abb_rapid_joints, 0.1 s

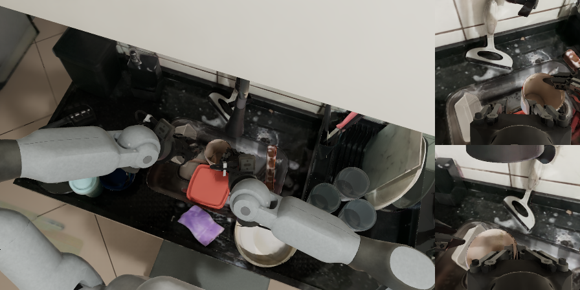R joints 23 52 -60 119 127 -18 62, 510 46 155, 60 37 -71, 43 -90 -10, 7. L joints 91 53 -53 -122 -143 17 -18, 480 136 187, 51 -28 -81, -38 -92 8, 33. Camera 127 -51 1164, 35 13 -93, 34 -94 0
T_ROB_R: MoveAbsJ [23.1,51.9,-59.5,118.9,126.8,-18.4,62.0], vmax, fine, tool0;
T_ROB_R: g_MoveTo 7.2;
T_ROB_L: MoveAbsJ [91.4,52.6,-52.7,-121.6,-142.8,16.6,-17.5], vmax, fine, tool0;
T_ROB_L: g_MoveTo 33.1;

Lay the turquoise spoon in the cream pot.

T_ROB_R: MoveAbsJ [25.4,47.5,-57.5,119.7,130.5,-19.6,63.6], vmax, fine, tool0;
T_ROB_R: g_MoveTo 0.0;
T_ROB_L: MoveAbsJ [82.3,45.6,-44.9,-129.0,-142.2,15.3,-23.1], vmax, fine, tool0;
T_ROB_L: g_MoveTo 34.7;
